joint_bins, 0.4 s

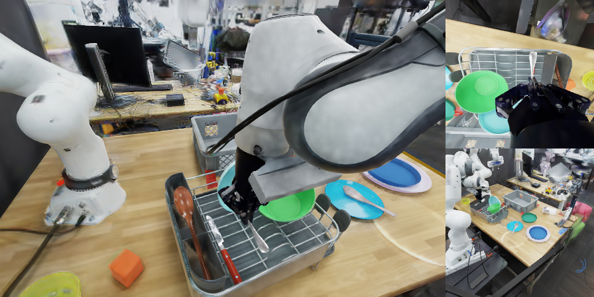R joints 27 27 18 -111 -6 139 37, 445 447 191, -3 7 -100, -16 98 8, 5. Camera 186 576 545, 80 -23 -56, -27 -96 2

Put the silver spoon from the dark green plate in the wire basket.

126 129 131 129 126 128 130 1
